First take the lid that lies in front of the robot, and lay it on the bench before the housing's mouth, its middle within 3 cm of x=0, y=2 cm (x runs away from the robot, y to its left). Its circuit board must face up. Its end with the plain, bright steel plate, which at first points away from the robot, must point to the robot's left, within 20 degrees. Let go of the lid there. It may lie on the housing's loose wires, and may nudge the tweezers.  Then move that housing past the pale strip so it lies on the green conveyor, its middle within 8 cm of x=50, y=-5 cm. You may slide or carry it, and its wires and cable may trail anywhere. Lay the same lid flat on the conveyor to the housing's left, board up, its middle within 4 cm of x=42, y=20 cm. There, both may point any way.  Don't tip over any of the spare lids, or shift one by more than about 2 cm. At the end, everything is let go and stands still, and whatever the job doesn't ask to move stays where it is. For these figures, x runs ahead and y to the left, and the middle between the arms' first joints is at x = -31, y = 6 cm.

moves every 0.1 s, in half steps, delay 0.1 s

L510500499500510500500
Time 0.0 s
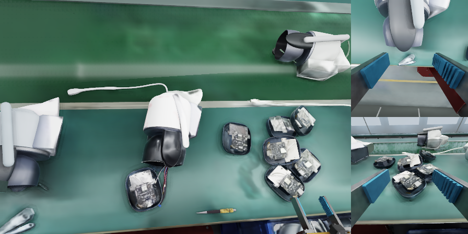C566 R608640249497534594600499504074e608609113 L410621256499600501600501508074e386592223

R494500502 L522500501500520500500
R494500502 L546502501500544500500e494476508
L566504500500564500500e495468512
L580504499500578500500
L594506498500590500500
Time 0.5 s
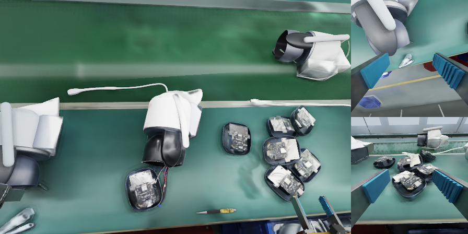C566 R608640249497534594600499504074e608609113 L421622255499600500595501468074e387588225

L598506496502592498500e544480531
L600504498502592498500e546478529
L596510498500592500500
L598516496500594498500
L598526496500592498500
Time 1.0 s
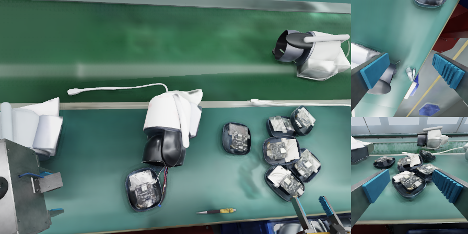C566 R608640249497534594600499504074e608609113 L448624253501600500532499405074e401586233

L598536498500590498500
L596544498500592498500e584532505
L596548496500590498500e588538499
L598550496498590498500
L596550498498590498500
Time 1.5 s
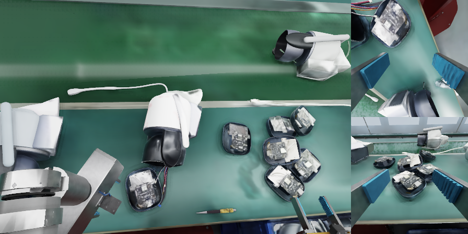C566 R608640249497534594600499504074e608609113 L475636251502600497445499417074e421591235

L584542497500578498500e573512492
L572536496500568498500e569516486
L552526497498546498500
L530516502500526498500
L516506501502512500500
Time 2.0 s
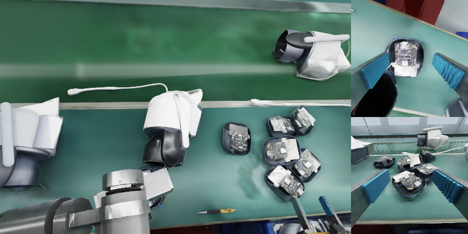C566 R608640249497534594600499504074e608609113 L493645249502600494406500466074e436593233

L504500502e512508495
Le508510494
hold
hold
hold
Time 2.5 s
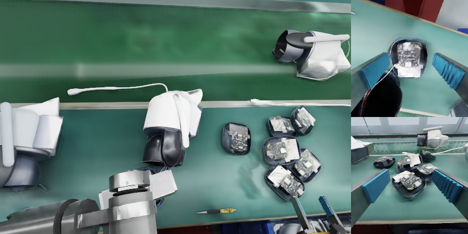C566 R608640249497534594600499504074e608609113 L495646250502600494405500468074e438594233

L502508506
L500518508
L497530512
L499538514e507530484
L500534508e509534481
L502530502
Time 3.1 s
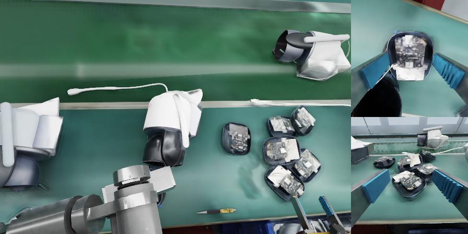C566 R608640249497534594600499504074e608609113 L494653253502600495405500468074e439597231

L500522500
L500514500
L500506500500498500460
L500500502500498500460e506510492
L500500502500500500460e506510492
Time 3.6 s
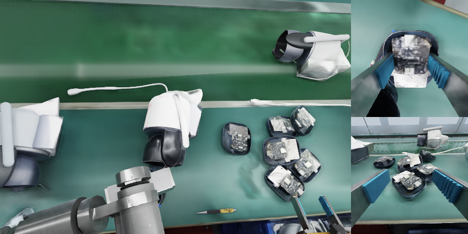C566 R608640249497534594600499504074e608609113 L495656252502600494405500468051e439600229

L500500500500500500460
L500500500500500500460
L500500500500500500460
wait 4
L500492498
L500486496
